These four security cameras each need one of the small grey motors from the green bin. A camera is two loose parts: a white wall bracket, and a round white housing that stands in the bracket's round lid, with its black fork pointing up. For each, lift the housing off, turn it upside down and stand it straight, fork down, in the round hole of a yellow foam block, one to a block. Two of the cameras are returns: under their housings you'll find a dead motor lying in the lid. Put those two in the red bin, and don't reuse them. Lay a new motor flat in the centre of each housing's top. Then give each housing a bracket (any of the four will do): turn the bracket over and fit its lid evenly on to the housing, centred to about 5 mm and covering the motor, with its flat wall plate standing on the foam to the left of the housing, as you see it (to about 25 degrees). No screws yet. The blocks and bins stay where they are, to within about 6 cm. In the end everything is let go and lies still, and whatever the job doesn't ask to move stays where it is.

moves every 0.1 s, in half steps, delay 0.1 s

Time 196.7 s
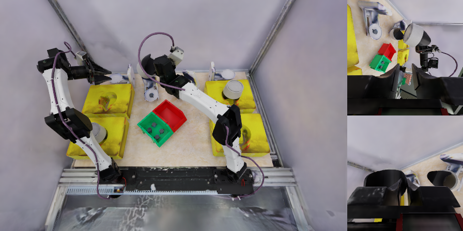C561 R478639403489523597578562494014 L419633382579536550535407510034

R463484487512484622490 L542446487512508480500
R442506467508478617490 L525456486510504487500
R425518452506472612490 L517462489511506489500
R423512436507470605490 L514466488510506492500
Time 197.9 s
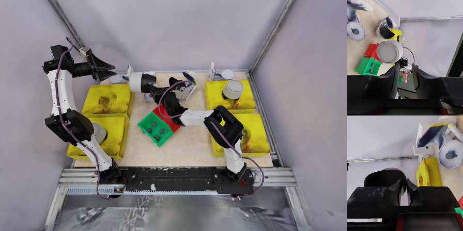C561 R462661385454503589496600495014 L425626382584524548525403504034

R489466489508494520490 L499494498
R489472489507494517490
R489476489506496515490
R492478490507496512490 L499504503
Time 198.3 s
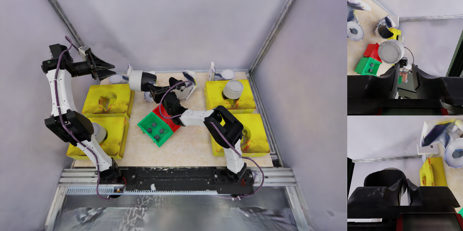C561 R462659385453499588492600496014 L426624381585523548525403503034

R493484492506496510490 L499504503
R495490493505498507490 L499504503
R499496498 L499504503
L499504503
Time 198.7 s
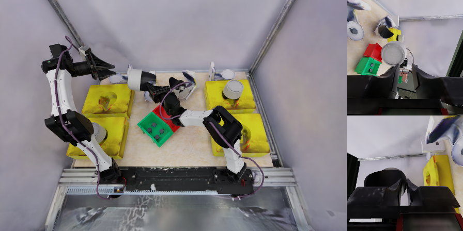C561 R460656384452494587487599499014 L426624381585523548525403503034

L499504503
R500506500 L499504503
R500506500 L499504503
R501506502 L499504503
R501504502 L499504503
R501504502 L499504503
R501504502 L499504503
R501504502 L499504503
R501504502 L499504503
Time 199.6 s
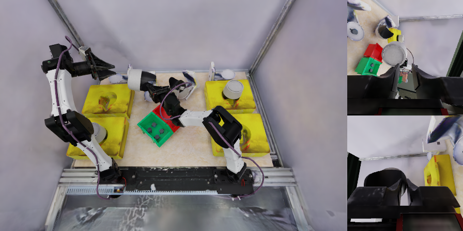C561 R460656384452494587486599500014 L426624381584523548525403503034

R501504502 L498504501
R501504502 L498504501
hold
hold
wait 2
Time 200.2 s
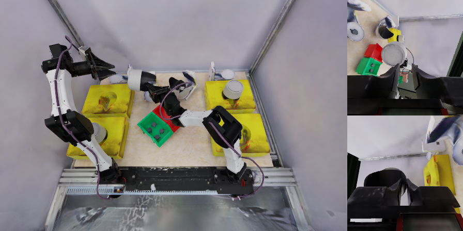C561 R460656384452494587487599499014 L426624381584523548525403502034

hold
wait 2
L508514503501496497500
L514524509505492496500
L533526508507490495500
